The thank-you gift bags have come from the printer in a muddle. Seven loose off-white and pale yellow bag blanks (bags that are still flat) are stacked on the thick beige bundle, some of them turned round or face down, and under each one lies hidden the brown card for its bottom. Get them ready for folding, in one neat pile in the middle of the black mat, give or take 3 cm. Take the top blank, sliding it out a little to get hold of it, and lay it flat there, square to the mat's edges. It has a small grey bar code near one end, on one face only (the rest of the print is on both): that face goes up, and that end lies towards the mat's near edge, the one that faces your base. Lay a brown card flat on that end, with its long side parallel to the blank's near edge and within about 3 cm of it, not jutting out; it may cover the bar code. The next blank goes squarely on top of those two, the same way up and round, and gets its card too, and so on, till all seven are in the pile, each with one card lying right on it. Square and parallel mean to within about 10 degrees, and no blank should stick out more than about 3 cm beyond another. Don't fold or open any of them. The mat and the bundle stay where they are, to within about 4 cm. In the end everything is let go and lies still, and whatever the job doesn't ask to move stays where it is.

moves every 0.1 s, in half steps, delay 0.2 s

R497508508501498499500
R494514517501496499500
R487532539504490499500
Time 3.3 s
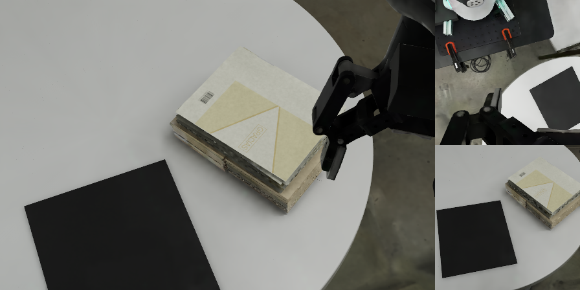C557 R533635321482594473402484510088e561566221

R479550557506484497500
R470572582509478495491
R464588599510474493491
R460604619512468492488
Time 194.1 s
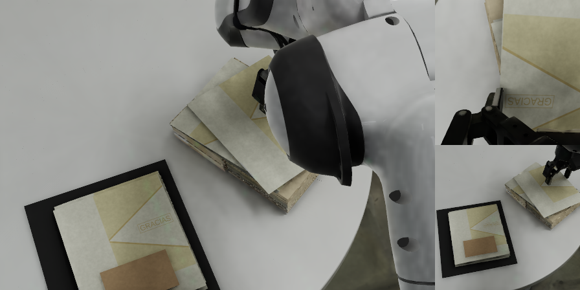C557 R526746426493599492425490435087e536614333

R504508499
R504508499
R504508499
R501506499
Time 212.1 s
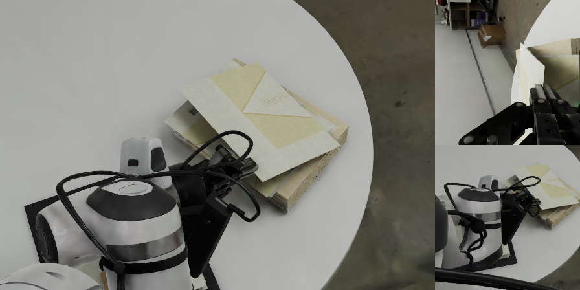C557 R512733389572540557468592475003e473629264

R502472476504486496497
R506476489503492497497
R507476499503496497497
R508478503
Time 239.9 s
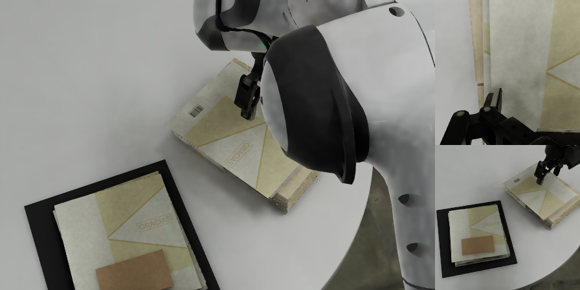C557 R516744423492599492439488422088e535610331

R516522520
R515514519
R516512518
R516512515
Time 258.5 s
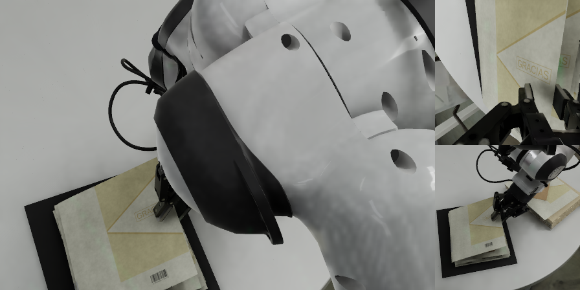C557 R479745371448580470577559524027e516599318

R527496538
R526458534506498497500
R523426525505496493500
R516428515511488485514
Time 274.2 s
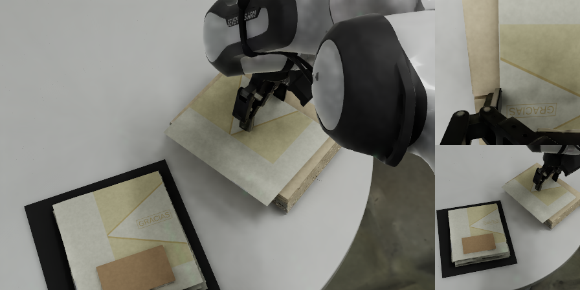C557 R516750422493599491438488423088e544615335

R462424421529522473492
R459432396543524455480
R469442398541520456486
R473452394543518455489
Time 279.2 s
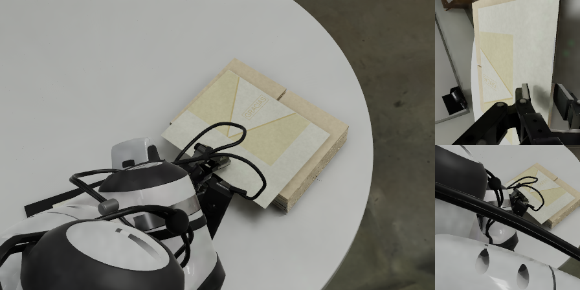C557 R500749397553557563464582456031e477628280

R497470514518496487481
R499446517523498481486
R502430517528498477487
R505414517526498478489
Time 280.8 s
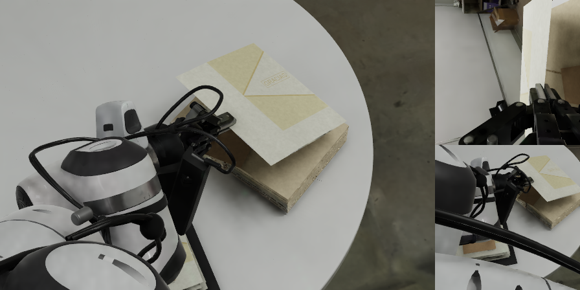C557 R503725404570534563475594478004e476625275

hold
hold
hold
hold
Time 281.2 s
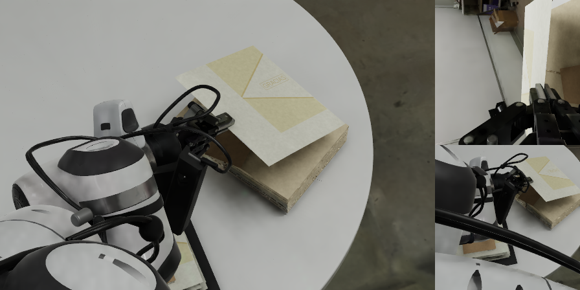C557 R503725403570534562475594477004e476624276

R480474513485506511497
R459450527471512522497
R419408548446520547497
R386374565426528571497
R370374560420526590497
R365384548424520600497
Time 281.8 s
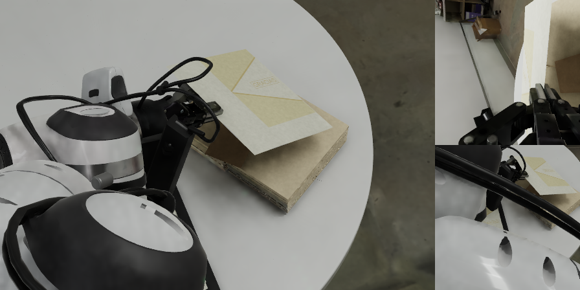C557 R496720406570551550463586465004e482615283

R372432503434512599497
R376490460443506594497
R389538418449504586497
R404562396452504580497
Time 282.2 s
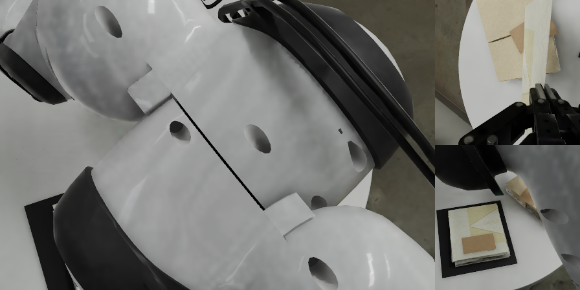C557 R478699413534593514424536446004e504593303

R440566376456510573497
R474560366460516569497
R505554343464528564497
R524552320461534558497
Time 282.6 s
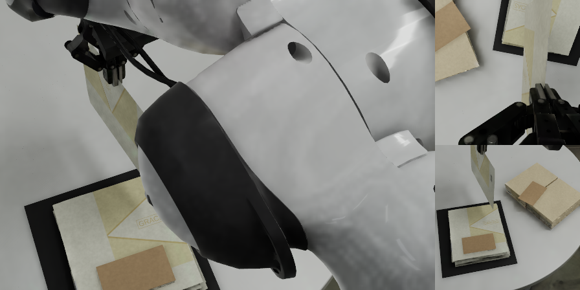C557 R462702400488599488418484445003e516588308

R535554326464534544497
R542556339469532531497
R538564388480522513497
R533570426489516502497
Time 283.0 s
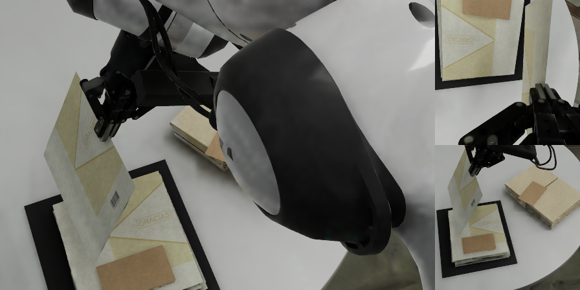C557 R460706379453584472424446464003e527581308

R526572460495510494497
R521572475498508491497
R519566482498506491497
R520560487498506491497
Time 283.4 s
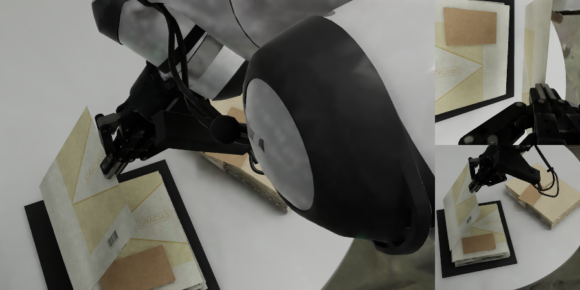C557 R462710369446579470427439471003e530578306

R522558488498506491497
R522554488498508491497
R522554488496508490497
R522552488496508490497
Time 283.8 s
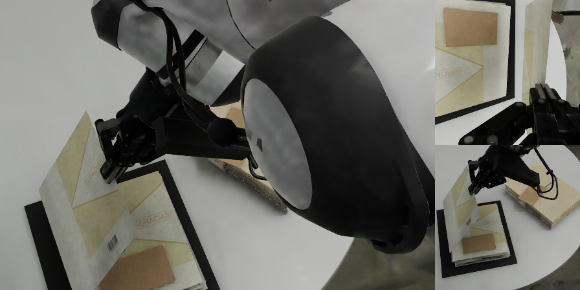C557 R462711369446579470427438471003e529579307

R517546489498506491496
R510532493497504494496
R503514497
hold
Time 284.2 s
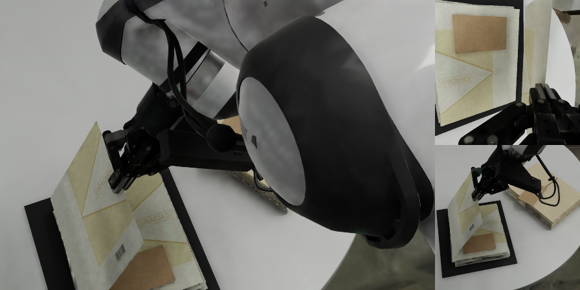C557 R464717368447580471424440473004e529580308

R496494501
R496492501
R497492503
R497492503
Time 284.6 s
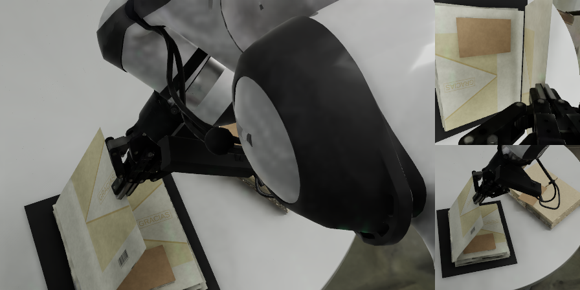C557 R465719367448580471424441474004e528581309

R500492503
R500494503
R501496501
hold
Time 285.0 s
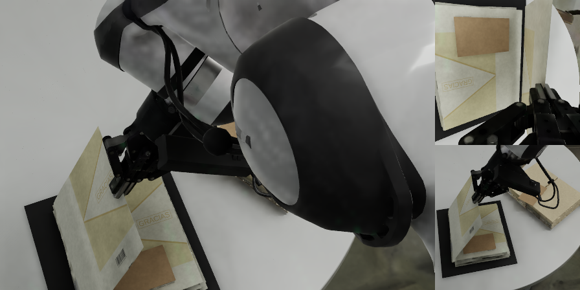C557 R464718367448580471424441474004e528581308

hold
hold
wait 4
R501504499
R501508499
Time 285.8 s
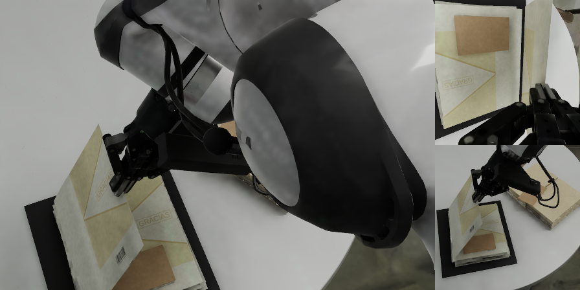C557 R464718368448580471423441474004e528580308

R504514499
R506520500
R521534505499500499514
R536546510
R552568515500498500515
R562584519501498501505
R559598519501498504509
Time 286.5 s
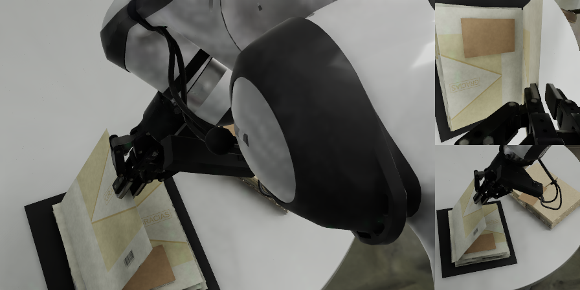C557 R467720368449581471422442475016e528582310

R550604522501498504506
R536604521503498503505
R523600522
R511592517
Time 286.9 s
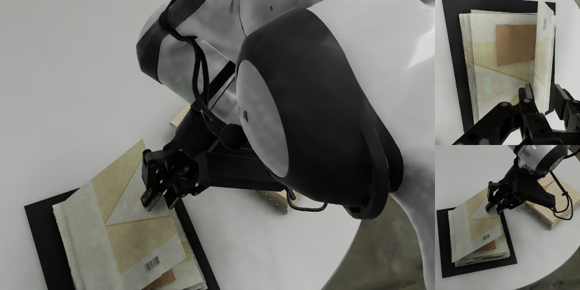C557 R477732369449581470422442475026e529587315

R504584516504498504500
R504562516504498504500
R506542519504500504500
R516514526505500506500
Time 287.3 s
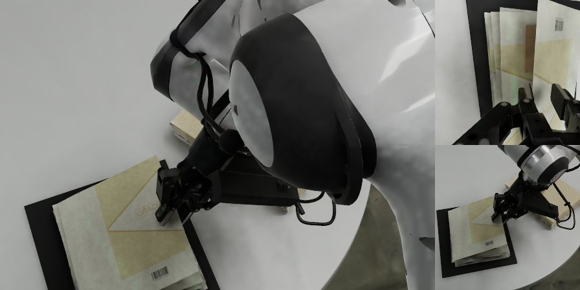C557 R480743369450581469422442475027e528594321

R526494531505500506500
R526454528507500502500
R520420519506498497500
R515422513513486491513
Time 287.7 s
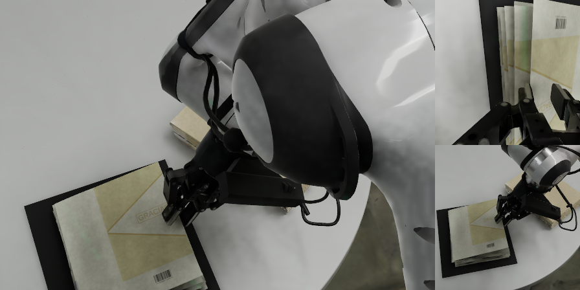C557 R483745372449581471422442475027e529596322

R515438505519476482513
R524468514536446480522
R533496530550422481513
R542512551561390484519
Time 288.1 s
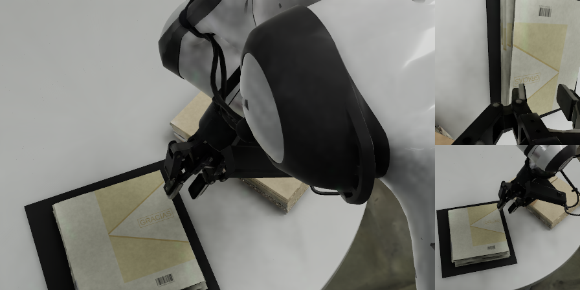C557 R485735378454585474422447465040e530591319

R551520567563368485510
R554522579559358487513
R549524588553356489506
R547528592544352492509
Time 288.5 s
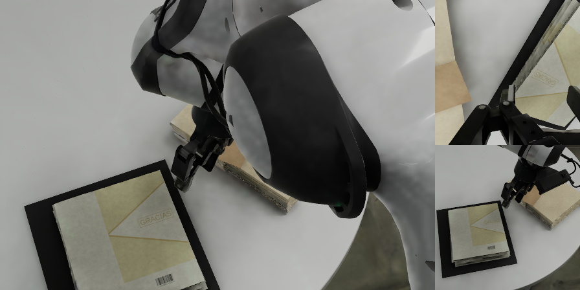C557 R490735384474595482451471418061e527589316

R546534594539348492500
R547536598531342493507
R547536601527338494500
R537536593520352495508
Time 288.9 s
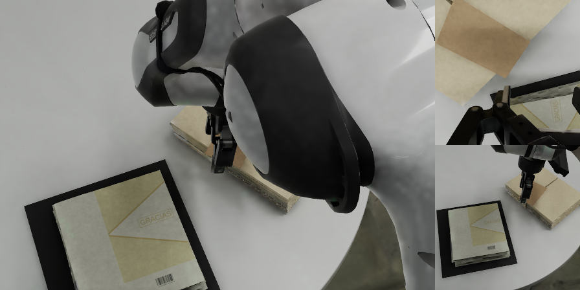C557 R498736396491599491522493403070e528591319

R529536585514368495500
R513544561510406499500
R501552543506438500500
R492564527503466503500
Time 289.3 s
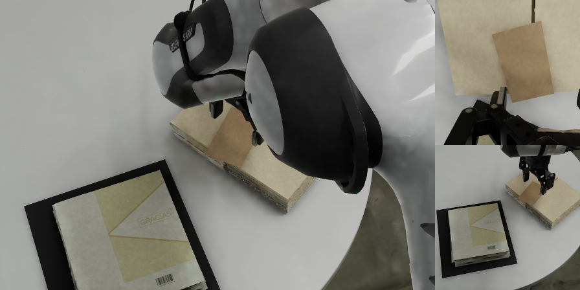C557 R506738407501600498581498441078e531597324

R488570519503480503500
R485564516504486504500
R487554515503490506500
R489538515503492506500
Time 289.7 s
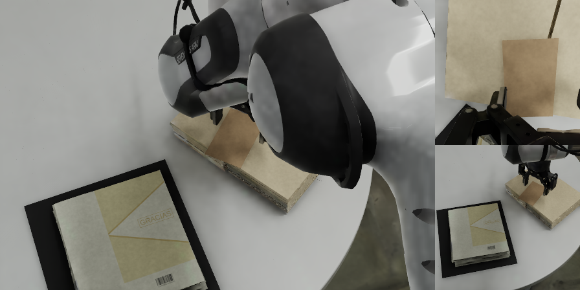C557 R507745409502600499589497455078e532602327

R489524515501492504500
R489514515501492504500
R489512515501492504500
R491512511501494504500
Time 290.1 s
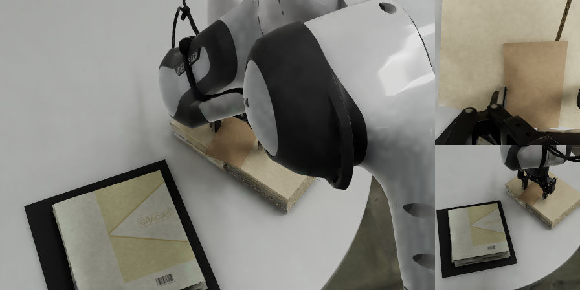C557 R506749410502600499590497456078e531605328

R491514508501494504500
R493514507501494504500
R495510507
R497506506
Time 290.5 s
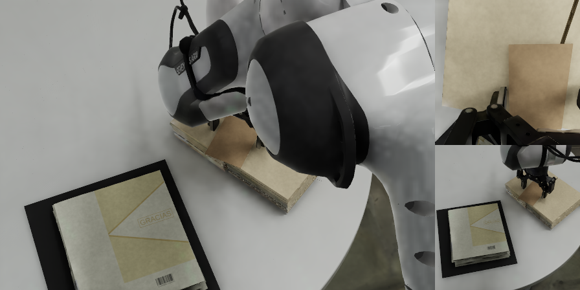C557 R506750411502600499591498458078e532606329

R498502504
hold
hold
hold
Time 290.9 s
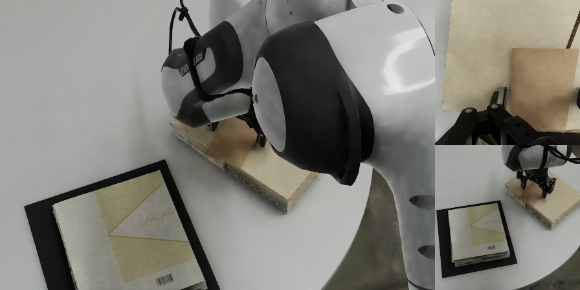C557 R505751412500600500591500459078e533608330

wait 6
R503500497
R503502497
R503502497
R503504497
R503504497
R503504497
R503504497500500500470
R503504497500500500470
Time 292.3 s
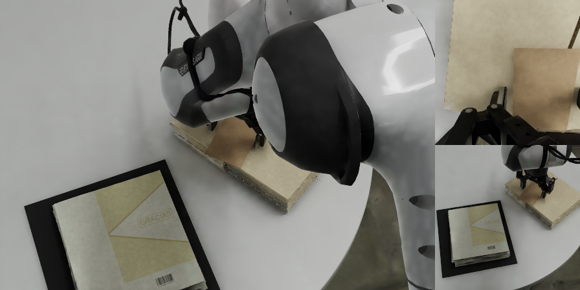C557 R505751412500600500591500459078e533608330

R503502497500500500473
R502508493499502499484
R499498493499500499486
R499488493499500499486
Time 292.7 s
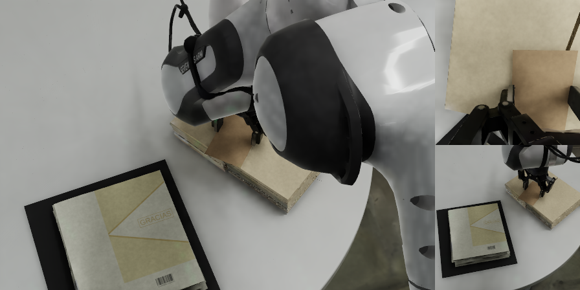C557 R505750412500600500591500459062e533607330

R496466487497502500486
R494442484497504500490
R466436436496522498490
R439434390494540497490
R410442335492556497490
R392452303490568495490
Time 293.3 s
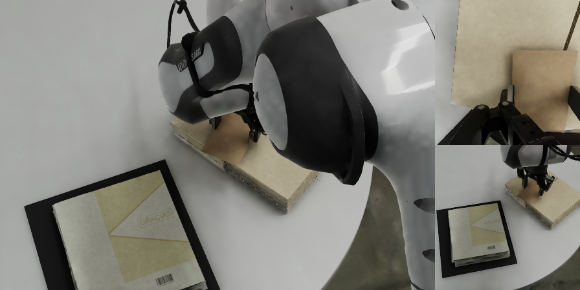C557 R503747410500600500589500455062e532604328

R393460293492572494490
R405466300493574493490
R417472313496572493490
R423478326496572493490
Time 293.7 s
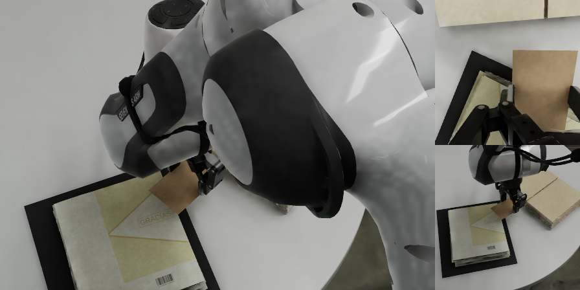C557 R485744384502600495572495431062e523594318

R446492365497558494490
R463506401500546494490
R485522446500532497490
R498534474501524499490
